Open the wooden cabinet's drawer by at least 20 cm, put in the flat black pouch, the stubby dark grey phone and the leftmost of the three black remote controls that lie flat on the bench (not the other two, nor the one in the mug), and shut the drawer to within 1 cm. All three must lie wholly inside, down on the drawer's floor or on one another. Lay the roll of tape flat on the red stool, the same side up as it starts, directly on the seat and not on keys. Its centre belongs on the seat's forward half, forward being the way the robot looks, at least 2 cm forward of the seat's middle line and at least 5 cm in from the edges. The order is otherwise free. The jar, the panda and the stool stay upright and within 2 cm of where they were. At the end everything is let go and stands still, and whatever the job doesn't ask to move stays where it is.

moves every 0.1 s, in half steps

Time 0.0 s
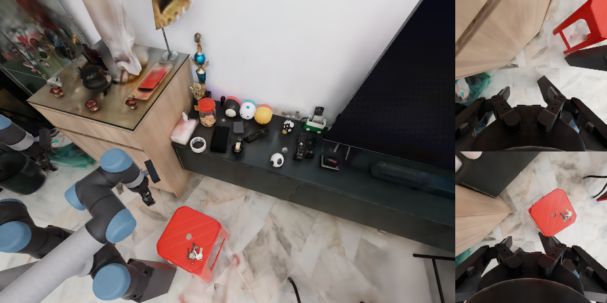C558 R415699318501600499552499415085 L296699356501600500549499413085

L500500500489490493500
L501500497477480487500
L501500497469472483500
L501500496469472483500
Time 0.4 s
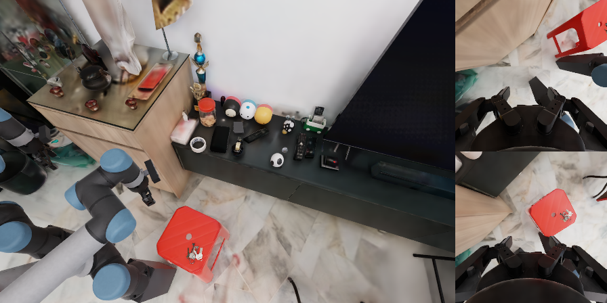C558 R415699318501600499552499415085 L296699355510599487559484421085

L499500498471472482500
L501502497470472480500
L501502497470472480500
L501500496470472480500
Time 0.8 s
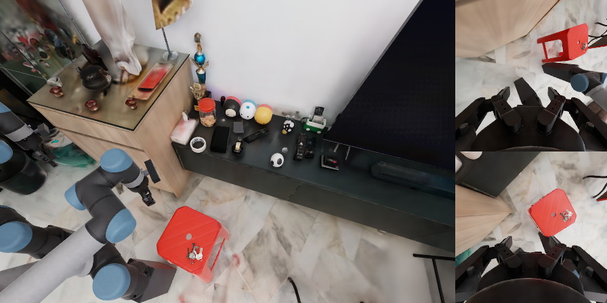C558 R415699318501600499552499415085 L297699355523594474567465435085

L499500496470474480500
L499500498470472480500
L501500497470472478500
L501500497472472478500
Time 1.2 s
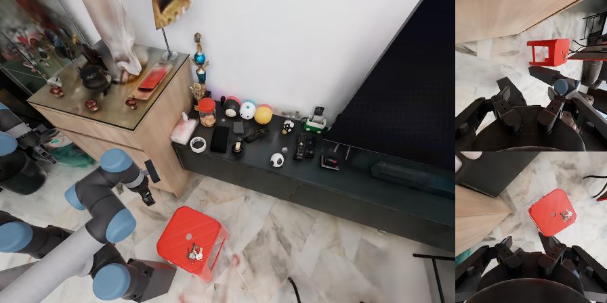C558 R415699318501600499552499415085 L297698355543582462571443458085

L501500497472472478500
L499502498472472480500
L501502502472472478500
L501504504472472478500
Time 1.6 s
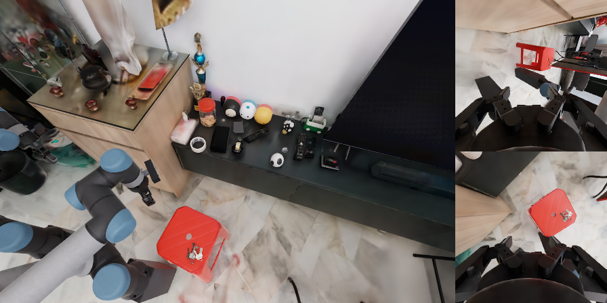C558 R415699318501600499552499415085 L298698355561568459567428480085

L502504508472472478500
L503504510472472478500
L504504513472472478500
L503506516471472476500
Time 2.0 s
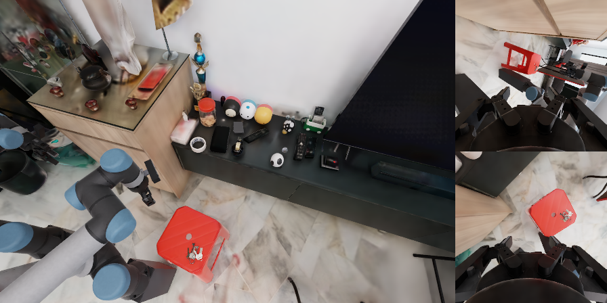C558 R415699318501600499552499415085 L299697358577551461557418504085

L504506518472472478500
L504506520474470477500
L505504522474470477500
L504504524473470475500
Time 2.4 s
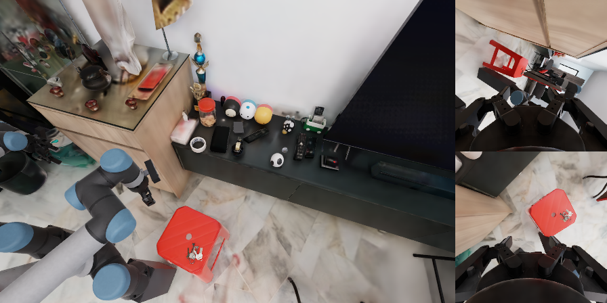C558 R415699318501600499552499415085 L300697362589533470541413527085

L504504526471472476500
L504506526472472478500
L505506528477472476500
L506506530483472474500
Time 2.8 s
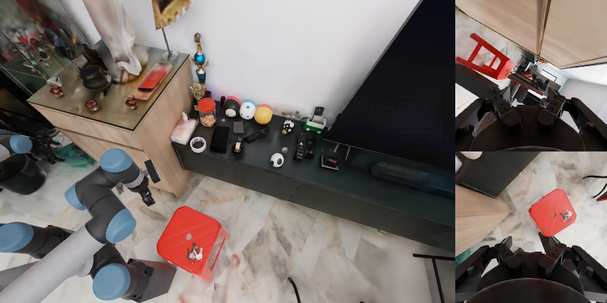C558 R415699318501600499552499415085 L301697368597515483521413545085

L504506520490482482500
L502508520497484484500
L503508522503482484500
L502508520502482487500
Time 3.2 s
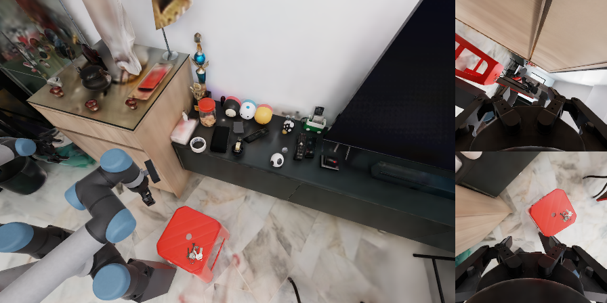C558 R415699318501600499552499415085 L301698372600505493508412548085

L502506520504482488500
L504506524508478487500
L504506520509482489500
L504506520512480492500
